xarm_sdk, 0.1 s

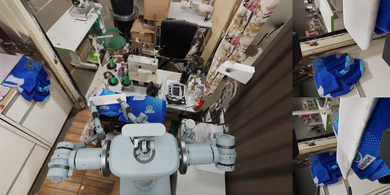R 528 199 182, 76 52 -38, -38 -11 -92, 88. L 515 435 181, 86 38 -35, -38 1 -92, 88. Camera -148 6 1431, 51 -3 -86, -4 -100 1
right.set_servo_cartesian([527.8, 198.6, 182.4, -112.3, 6.4, -58.2])
right.set_gripper_position(850)
left.set_servo_cartesian([514.9, 434.9, 180.5, -110.6, 8.7, -69.1])
left.set_gripper_position(845)

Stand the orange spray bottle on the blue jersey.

right.set_servo_cartesian([525.4, 198.5, 196.0, -112.2, 6.5, -58.2])
left.set_servo_cartesian([512.8, 433.9, 194.2, -110.9, 8.6, -69.2])
left.set_gripper_position(847)
